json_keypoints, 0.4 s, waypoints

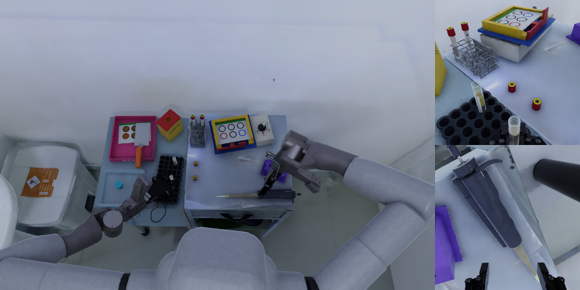R 339 -161 79, -18 25 -95, -87 41 27, 59. L 368 169 48, 66 -67 -34, -71 -71 0, 11. Camera 30 -1 1134, 40 1 -92, 2 -100 0
{"right": {"points": [360.5, -191.0, 193.0, 373.5, -177.5, 68.0, 304.5, -144.8, 89.6]}, "left": {"points": [288.2, 248.9, 89.0, 356.9, 158.0, 48.3, 379.0, 180.1, 48.3]}}

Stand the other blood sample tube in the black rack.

{"right": {"points": [335.0, -192.5, 200.9, 369.3, -189.6, 79.0, 289.1, -184.4, 83.2]}, "left": {"points": [288.1, 248.7, 89.2, 360.7, 161.7, 48.4, 374.9, 175.9, 48.3]}}
